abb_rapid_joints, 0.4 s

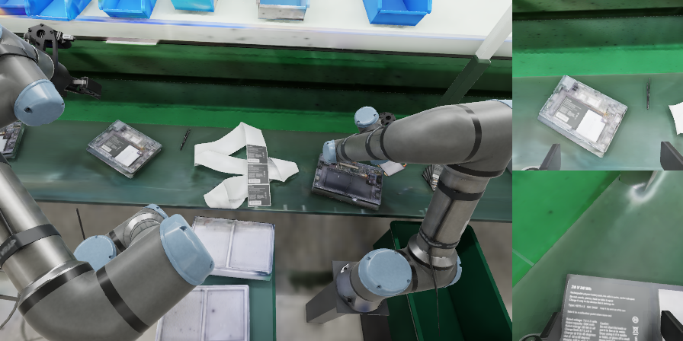R joints -78 -114 -123 -26 57 63, 562 -555 13, 21 -51 -83, -83 -55 13, 88. L joints -45 -54 -109 -85 70 42, 380 447 424, 49 2 -87, -1 -100 -2, 87. Camera -193 -28 975, 54 0 -84, 4 -100 3
T_ROB_R: MoveAbsJ [-78.3,-113.9,-122.6,-25.9,57.1,63.3], vmax, fine, tool0;
T_ROB_R: g_MoveTo 87.5;
T_ROB_L: MoveAbsJ [-45.1,-53.8,-109.4,-84.5,70.5,41.7], vmax, fine, tool0;
T_ROB_L: g_MoveTo 87.1;

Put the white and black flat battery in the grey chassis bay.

T_ROB_R: MoveAbsJ [-79.7,-113.2,-123.5,-27.9,56.7,66.9], vmax, fine, tool0;
T_ROB_R: g_MoveTo 87.3;
